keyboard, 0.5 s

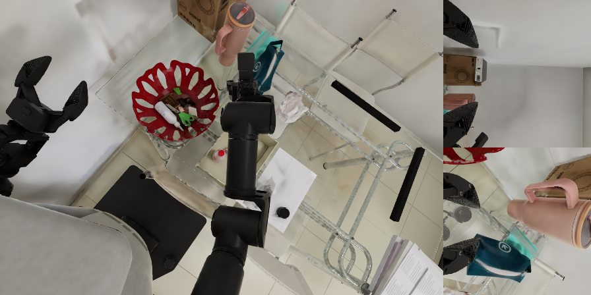R 197 714 407, 14 72 68, 98 -21 2, 53. L -270 480 274, 54 -29 79, 82 -3 -57, 92. Camera 855, 16 97 20, 99 -17 0

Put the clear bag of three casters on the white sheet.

R> f3
